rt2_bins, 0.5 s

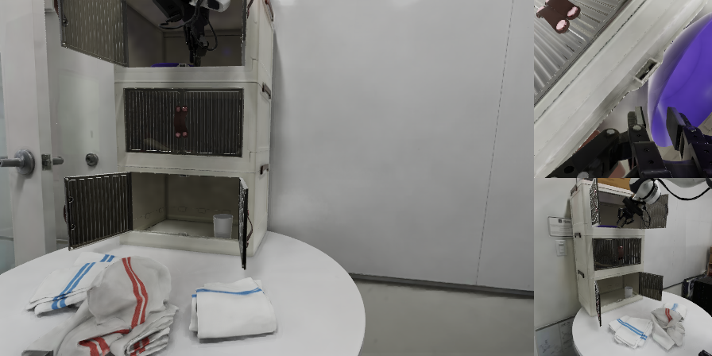R 855 14 606, 62 28 -73, 44 65 62, 26. Camera 47 -354 347, 98 16 -12, 16 -99 3

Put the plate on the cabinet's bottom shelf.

0 136 131 119 127 129 127 180
